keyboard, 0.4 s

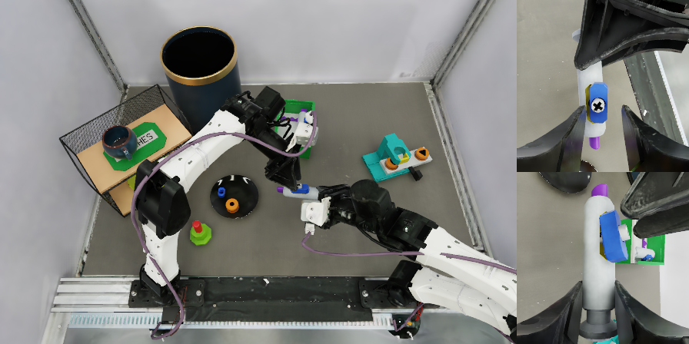R 128 782 363, -71 48 52, 6 -69 72, 32. L 71 741 386, 76 49 -44, -29 -34 -89, 39. Camera 965, -3 87 48, 100 3 0

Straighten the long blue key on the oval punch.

R> x32 L> f1
